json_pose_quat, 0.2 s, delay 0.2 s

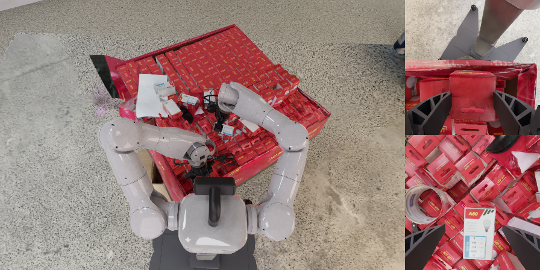R 497 -43 128, 4 14 -99, 98 -21 1, 82. L 228 41 58, -15 -11 -98, -54 84 -1, 57. Camera -170 42 1169, 50 0 -87, 3 -100 2
{"right": {"position": [0.497, -0.043, 0.128], "rotation": [0.042, -0.777, -0.626, -0.061], "gripper": 0.082}, "left": {"position": [0.228, 0.041, 0.058], "rotation": [0.089, 0.279, -0.956, 0.032], "gripper": 0.057}}

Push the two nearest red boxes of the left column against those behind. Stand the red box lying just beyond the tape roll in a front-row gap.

{"right": {"position": [0.508, -0.050, 0.116], "rotation": [0.005, -0.786, -0.617, -0.033]}, "left": {"position": [0.223, 0.041, 0.032], "rotation": [0.086, 0.279, -0.956, 0.029], "gripper": 0.054}}
